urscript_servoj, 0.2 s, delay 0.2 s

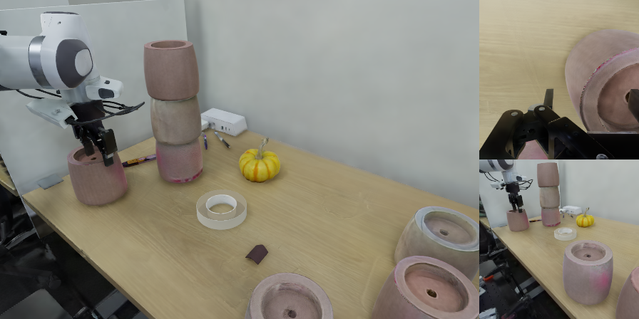R joints 13 4 25 -130 -1 135 37, 416 330 136, -1 3 -100, -1 100 3, 77. Camera 76 -368 556, 69 50 -52, 59 -81 0
servoj([0.2348, 0.0746, 0.4305, -2.2623, -0.0177, 2.3618, 0.6522])
rq_move(34)

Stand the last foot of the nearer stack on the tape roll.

servoj([0.2352, 0.1039, 0.4346, -2.2488, -0.0729, 2.3608, 0.7083])
rq_move(35)
